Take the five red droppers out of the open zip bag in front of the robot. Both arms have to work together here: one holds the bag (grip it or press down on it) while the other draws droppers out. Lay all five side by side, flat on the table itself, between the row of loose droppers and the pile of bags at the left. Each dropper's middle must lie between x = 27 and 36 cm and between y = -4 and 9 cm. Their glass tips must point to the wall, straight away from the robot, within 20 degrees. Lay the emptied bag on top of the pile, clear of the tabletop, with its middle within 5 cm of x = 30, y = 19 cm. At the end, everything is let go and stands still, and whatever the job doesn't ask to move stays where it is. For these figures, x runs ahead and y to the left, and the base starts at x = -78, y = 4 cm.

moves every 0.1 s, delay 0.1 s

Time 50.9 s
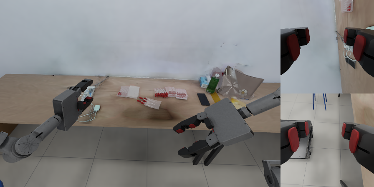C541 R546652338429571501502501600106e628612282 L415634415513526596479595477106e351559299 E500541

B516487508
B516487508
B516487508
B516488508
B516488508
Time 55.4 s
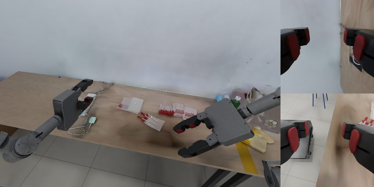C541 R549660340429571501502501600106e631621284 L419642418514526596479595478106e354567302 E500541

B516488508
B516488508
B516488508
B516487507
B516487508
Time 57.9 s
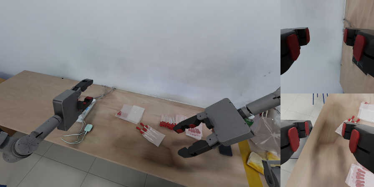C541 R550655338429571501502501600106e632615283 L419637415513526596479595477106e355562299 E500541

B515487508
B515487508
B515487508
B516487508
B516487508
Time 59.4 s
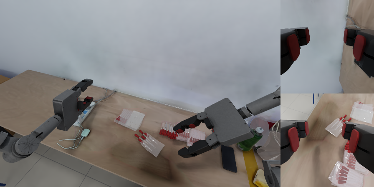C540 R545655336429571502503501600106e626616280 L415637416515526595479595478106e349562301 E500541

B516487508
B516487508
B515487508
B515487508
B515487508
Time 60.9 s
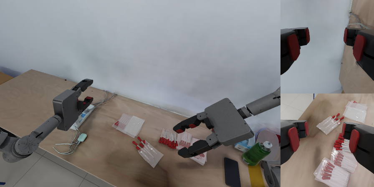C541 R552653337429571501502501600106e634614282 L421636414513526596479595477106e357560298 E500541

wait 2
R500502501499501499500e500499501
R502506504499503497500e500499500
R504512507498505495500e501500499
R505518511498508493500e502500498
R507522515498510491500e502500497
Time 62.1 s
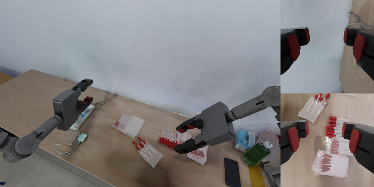C541 R557670349451585517533500594106e636614280 L421636414513526596479595477106e357560298 E500541

R499518520505515494500e502501496
R493514518506514496500e502501495
R487511514506513498500e502500497
R480507509506511500500e501500497
R474504504506509503500e501501497
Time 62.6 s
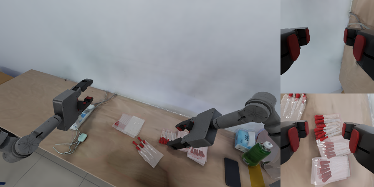C541 R553678358465586536557489582106e637614278 L421636414513526596479595477106e357560298 E500541

R468501499506507505500e502501496
R464500493505506506500e501501496
R461499487504504508500e501501496
R460497482503503509500e501501495
R462496479501502509500e500501497
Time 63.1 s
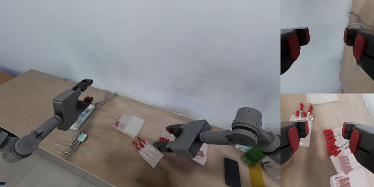C541 R535678355460578548567489573106e637614276 L421636414513526596479595477106e357560298 E500541

R465497476500501509500e500501497
R470496477500500508500e501501497
R475497480499500506500e500501498
R482498485499500505500e499501499
R490498491500500503500e501500498
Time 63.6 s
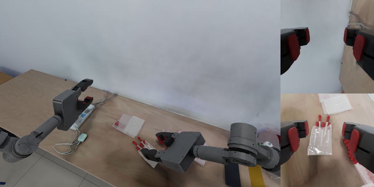C541 R518676344450572549569499572106e638615275 L421636414513526596479595477106e357560298 E500541

R496499497e500500500
hold
hold
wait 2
R500506499
R500512499
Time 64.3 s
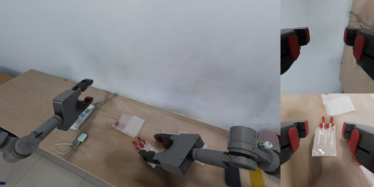C541 R516676342449571549569501572106e638615275 L421636414513526596479595477106e357560298 E500541

R500513499
R501514499
R500514499
R501514499
R500513499
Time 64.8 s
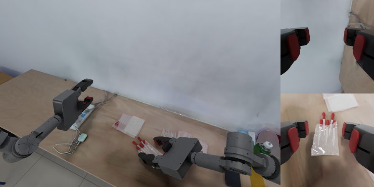C541 R516684341448571549569501572106e638617271 L421636414513526596479595477106e357560298 E500541

R500513499
R500513499
R501514499
R500513500
R501509501
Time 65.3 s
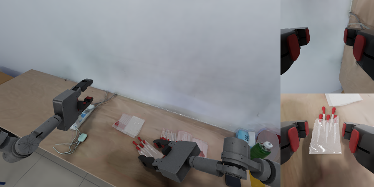C541 R516691341449571549569501572106e639618269 L421636414513526596479595477106e357560298 E500541

R502506502
R500503503500499500460
R498500504500499500460
R497499505500500500460e495503500
R497500505500500500460e495503499
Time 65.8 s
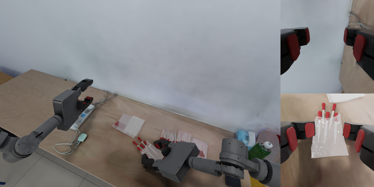C541 R516694342448571548569501573059e639618268 L421636414513526596479595477106e357560298 E500541

R498500502500500500460
R500500500500500500460
R500494500503500504460
R500488500507500507460
R501487500509500508490
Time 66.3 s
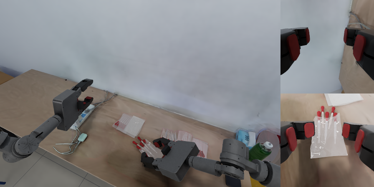C541 R516692343446567550569501573056e639620264 L421636414513526596479595477106e357560298 E500541

R501487500509500510490
R500488497505500507490
R500487498e494507478
R501487500e491507483
R499490499500500501490
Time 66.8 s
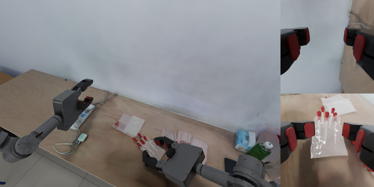C541 R516683344439555557569500573056e641625244 L421636414513526596479595477106e357560298 E500541

R499496500
hold
Re498501495
Re498501495
hold
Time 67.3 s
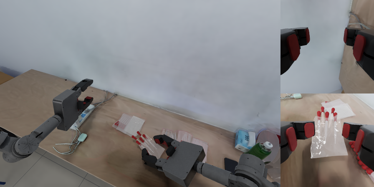C541 R515682344439555557568501573056e640626242 L421636414513526596479595477106e357560298 E500541

hold
hold
R502501499e499500496
R509505498499500498490e502499496
R516510497498499497490e505497497
R522514496497497496490e509496497
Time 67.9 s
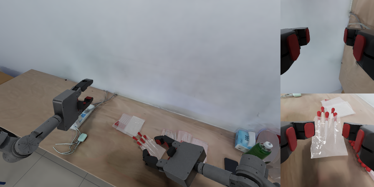C541 R518684343439556556568501573056e640626241 L421636414513526596479595477106e357560298 E500541

R526514493495496495490e510495497
R528512490495496495490e512494497
R528508487495494496490e514492495
R528503486496493497490e515492495
R524495485497492499490e515491494
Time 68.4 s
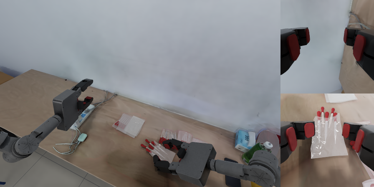C541 R532690338440566546561501579056e647623239 L421636414513526596479595477106e357560298 E500541

R521487485498491501490e515491494
R517479487499491503490e514490495
R513472489501491504490e513491495
R510467490502490505490e512491495
R508464492504491506490e511491496
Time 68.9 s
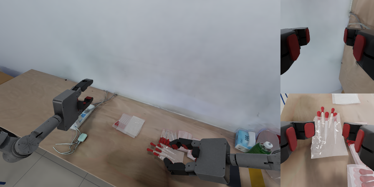C541 R542678330430563533545503589056e655617236 L421636414513526596479595477106e357560298 E500541

R506464495505493506490e510492495
R505468497504494505490e507494497
R504475498503496504490e505496498
R502485499502498502490e503497498
R501494499e501499499
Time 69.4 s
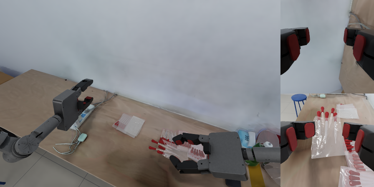C541 R545664329422555530536500593055e658614235 L421636414513526596479595477106e357560298 E500541

R500498500
hold
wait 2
R503503498500498500490e500500500
R512513492499494497490e503497506
R524520486498490495490e507493512
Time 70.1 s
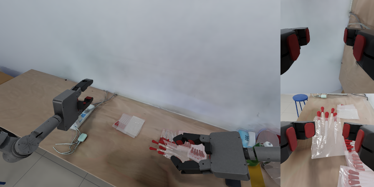C541 R546666327422556527533500594055e659614235 L421636414513526596479595477106e357560298 E500541

R534519481498487495490e510489516
R540511478498485497490e511487518
R541498480499485500490e511485520
R538485483500486503490e511484519
R533476488502488505490e509485516
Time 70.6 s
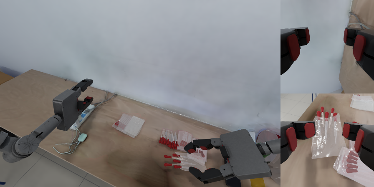C541 R566671317421560506509502600055e664608244 L421636414513526596479595477106e357560298 E500541

R526475493503491505490e507488511
R514482496502495503490e504493506
R505492498e502497501
hold
hold
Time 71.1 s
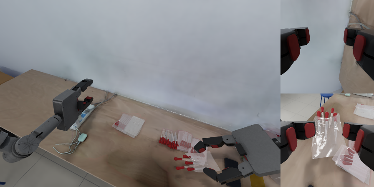C541 R575663314417556498498500600055e666604249 L421636414513526596479595477106e358561298 E500541

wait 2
L508504498500502500500e502501501
L531516491500507500500e511511507
L564532478501513498500e524524514
L597546458501519495500e537538517
L624554432499525492500e547549515
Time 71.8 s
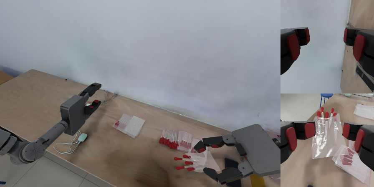C541 R575663314417556498498499600055e667604249 L440644409526523594479596482106e364567301 E500541

L641553403497530488500e553555508
L585530435498518492500e532534502
L586524419497519489500e534537496
L617520376494527482500e549550489
L579513409494519489500e532531491
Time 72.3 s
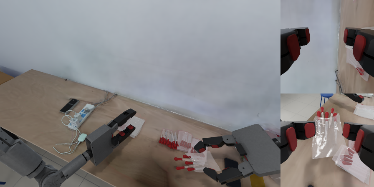C541 R575663314417556498498499600055e667604249 L498663365567516572493599485106e386590304 E500541

L564502411495517489500e530528487
L577492385494521484500e539535480
L570489381492521484500e536531479
L538489429495512490500e522518486
L513494474498505496500e507505495
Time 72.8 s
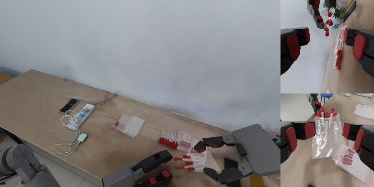C541 R575663314417556498498499600055e667604249 L537663307592503540510595471106e405607295 E500541

L502499496
hold
hold
hold
L506500500
L512500501500499501500
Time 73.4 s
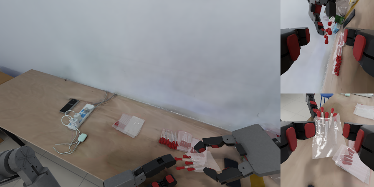C541 R575663314417556498498499600055e667604249 L538663306592502539510595471106e406608294 E500541

L514500502
L514500502
L509500501
L509500501
L512501501
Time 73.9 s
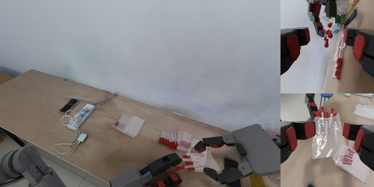C541 R575663314417556498498499600055e667604249 L544662308592502540510595472106e410608294 E500541

L514501501500500501500
L514500502
L509500501
L502500500500499500460
L500500500500499501460
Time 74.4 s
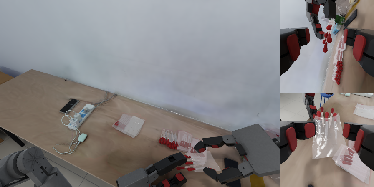C541 R575663314417556498498499600055e667604249 L550663308591503540509595471085e414608293 E500541

L500500500500500500460
L499500500500500500460
L499500500500500500470
L500500500499500500478
hold
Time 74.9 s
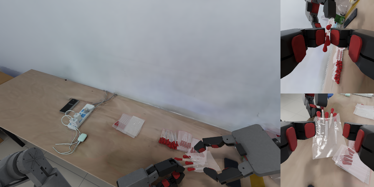C541 R575663314417556498498499600055e667604249 L550663308591504541509595471002e414609293 E500541

L499500500
L493500499
L488500498
L487501499
L488501499
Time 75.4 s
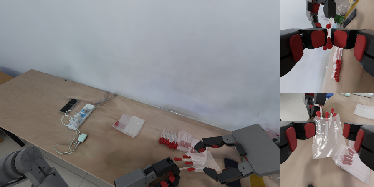C541 R575663314417556498498499600054e667604249 L547663308591504541509595470002e412609294 E500541

L489500499
L490500499
L491500499
L493500499
L495495499
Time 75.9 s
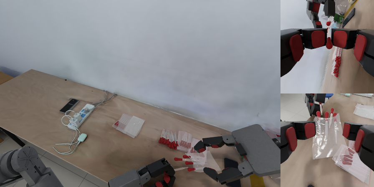C541 R575663314417556498498499600054e667604249 L542663307591504541509595470002e408608294 E500541

L495489499
L494487500
L494487500
L494487500
L496492500
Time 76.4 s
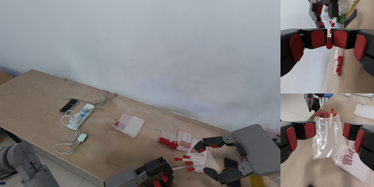C541 R575663314417556498498499600054e667604249 L539658306591504541509595470002e405606297 E500541

L498497501
hold
hold
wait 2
L501501507499499500499e500500500
L503503527494494498499e501503497
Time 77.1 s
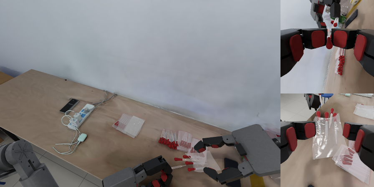C541 R575663314417556498498499600054e667604249 L538656307591504541509595470002e404605297 E500541

L504507553487486495499e503507494
L500512576481480493499e504509491
L491517589475476490499e502510490
L479524595471472487499e502511488
L466533592468470484499e502513487
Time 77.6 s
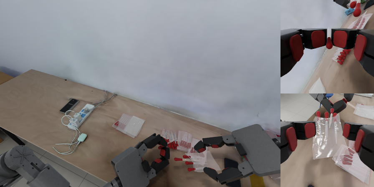C541 R575663314417556498498499600054e667604249 L536662344574511566534579449002e405609294 E500541

L456540581467470481499e501512487
L452545565469471481499e501511487
L454544546474475482499e501510489
L464537528480481485499e500507491
L478523514488488491499e500504495
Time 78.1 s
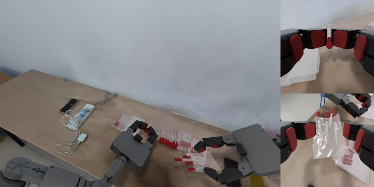C541 R575663314417556498498499600054e667604249 L513683380541534585581529449002e406614287 E500541

L492510504495495497499e500502498
L499502500
hold
hold
hold
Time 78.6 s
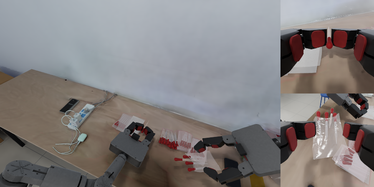C541 R575663314417556498498499600054e667604249 L509687382537538585586521453002e407616286 E500541

L502505498
L502511496
L503512495
L502508496
L501502499500500500529
L500500500500500500529
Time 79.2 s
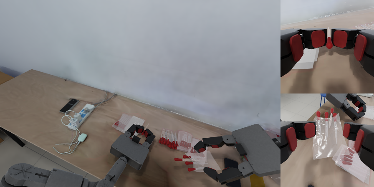C541 R575663314417556498498499600054e667604249 L510691381537538585586521453002e409617284 E500541

L500498500500500500527
L500497500
L501493500
L500489500
L499487500
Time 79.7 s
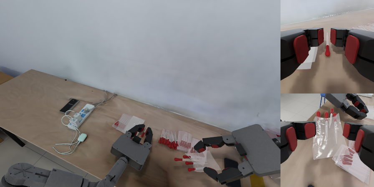C541 R575663314417556498498499600054e667604249 L511689379537538584586520453026e408616285 E500541

L500487500
L496488500500500499540
L492488499500500500540
L491488498500500500540
L493491499500500500535
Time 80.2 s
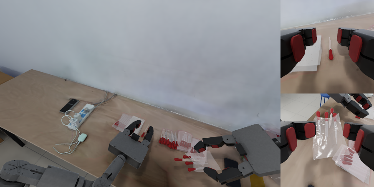C541 R575663314417556498498499600054e667604249 L509683379537538584586520453081e404615286 E500541

L497496500500500500515
hold
hold
hold
L503496500502502501500e500499501
L510486499508506505500e502497504
